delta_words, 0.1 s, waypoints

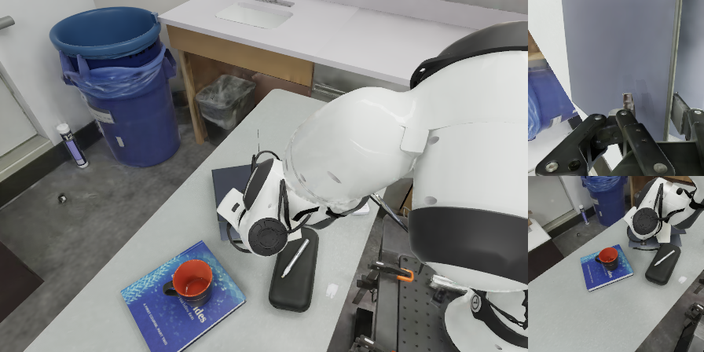R -44 715 534, -14 72 68, 15 70 -70, 34. Camera 809, 0 73 68, 100 0 0

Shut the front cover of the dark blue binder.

R left 1 down 25 near 3 tipaway 0
